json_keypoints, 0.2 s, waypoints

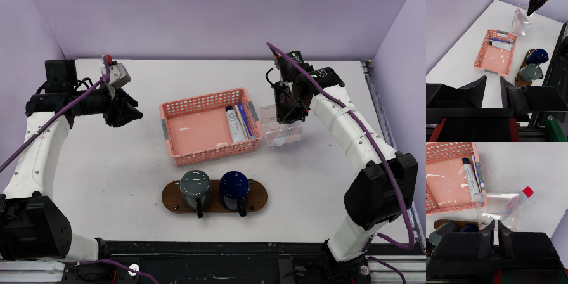R 368 -185 193, 47 5 -88, 9 -100 -1, 9. L 351 203 265, 43 -80 -41, -88 -47 0, 33. Camera -167 0 952, 52 1 -86, 0 -100 -1
{"right": {"points": [311.3, -191.6, 299.1, 366.2, -170.8, 193.4, 368.8, -199.8, 193.1]}, "left": {"points": [299.2, 299.4, 314.4, 327.7, 190.7, 264.6, 374.7, 216.0, 264.8]}}

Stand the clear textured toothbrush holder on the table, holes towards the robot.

{"right": {"points": [297.9, -231.0, 298.0, 365.0, -228.3, 198.0, 363.1, -248.2, 198.2]}, "left": {"points": [299.2, 299.3, 314.4, 327.5, 190.6, 264.6, 374.7, 216.0, 264.7]}}
